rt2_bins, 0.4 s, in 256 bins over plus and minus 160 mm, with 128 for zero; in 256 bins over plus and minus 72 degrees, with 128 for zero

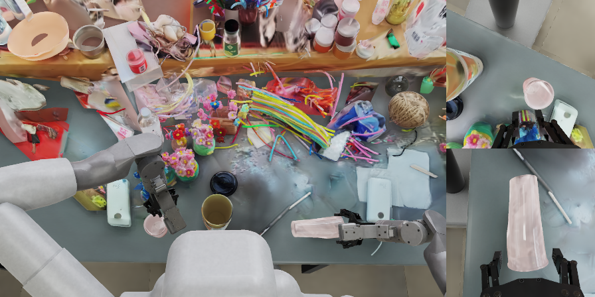R 248 -333 86, 19 55 -81, 96 5 26, 72. L 270 166 201, -26 -5 -96, -50 86 9, 24. Camera 21 5 1315, 36 0 -93, 1 -100 0

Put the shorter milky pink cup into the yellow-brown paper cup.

0 128 128 128 128 128 128 0 127 131 110 128 128 119 171
